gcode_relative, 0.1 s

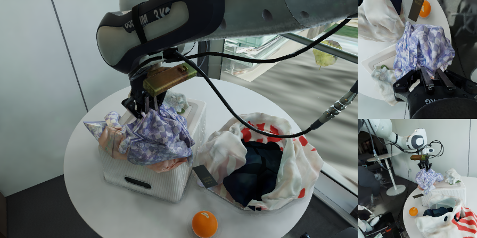R 586 246 278, 0 3 -100, -43 90 2, 25. Camera 77 340 706, 72 -27 -64, -35 -94 0

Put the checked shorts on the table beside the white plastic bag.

G91 G1 X-0.4 Y-0.4 Z0.1 A0.0 B0.0 C0.0 S0.0
